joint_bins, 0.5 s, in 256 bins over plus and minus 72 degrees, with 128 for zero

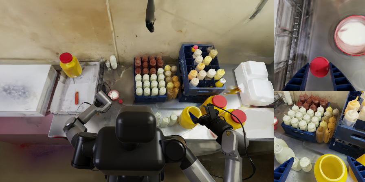R joints 62 -49 -71 -129 56 -57 43, 243 -421 401, 76 29 -59, 38 -92 3, 102. L joints -34 39 -37 -93 -159 -81 -140, 457 260 83, 40 20 -90, 17 -98 -14, 38. Camera -106 -34 1343, 46 0 -89, 0 -100 0

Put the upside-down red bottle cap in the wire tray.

128 128 128 128 128 128 128 255 120 141 136 113 146 113 126 0
